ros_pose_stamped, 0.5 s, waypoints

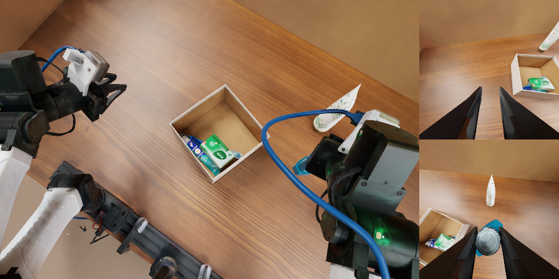R 376 -152 273, 65 6 -76, 11 -99 2, 34. L 256 306 217, 83 -16 -54, -19 -98 1, 32. Camera 146 -22 758, 22 15 -96, 56 -83 0
right_pose: {position: {x: 0.3759, y: -0.1518, z: 0.2725}, orientation: {x: -0.936, y: -0.053, z: -0.349, w: 0.011}}
right_gripper: {position: 0.0336}
left_pose: {position: {x: 0.2561, y: 0.3061, z: 0.2172}, orientation: {x: 0.874, y: -0.080, z: 0.477, w: 0.049}}
left_gripper: {position: 0.0321}

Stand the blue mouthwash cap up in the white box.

right_pose: {position: {x: 0.3684, y: 0.0502, z: 0.3056}, orientation: {x: -0.890, y: -0.258, z: -0.361, w: 0.102}}
right_gripper: {position: 0.0000}
left_pose: {position: {x: 0.2561, y: 0.3060, z: 0.2170}, orientation: {x: 0.874, y: -0.080, z: 0.477, w: 0.050}}
